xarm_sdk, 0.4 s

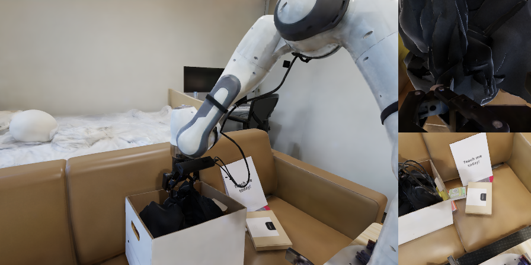R 581 155 305, 4 0 -100, -5 100 0, 88. Camera -10 466 747, 81 -53 -27, -54 -84 3
arm.set_servo_cartesian([581.0, 155.1, 305.2, -179.9, 2.4, -176.9])
arm.set_gripper_position(843)

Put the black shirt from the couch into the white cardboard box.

arm.set_servo_cartesian([578.4, 155.6, 408.9, -180.1, 1.9, -176.9])
arm.set_gripper_position(850)
